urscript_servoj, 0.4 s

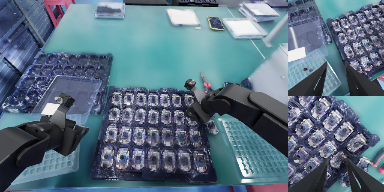R joints -56 34 72 -58 -63 17 54, 566 -223 56, 25 24 -94, 66 -75 -2, 46. L joints 53 -43 -80 102 67 33 -43, 484 161 115, 53 -25 -81, -43 -90 0, 46. Camera 330 -21 518, 55 -4 -83, -2 -100 3
servoj([-0.9826, 0.5869, 1.2543, -1.0199, -1.1041, 0.3003, 0.9347]) # right
rq_move(138) # right
servoj([0.9250, -0.7530, -1.3977, 1.7802, 1.1665, 0.5791, -0.7469]) # left
rq_move(138) # left

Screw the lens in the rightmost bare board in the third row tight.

servoj([-1.0657, 0.5675, 1.3302, -0.8287, -1.0091, 0.6850, 0.8116]) # right
rq_move(134) # right
rq_move(134) # left
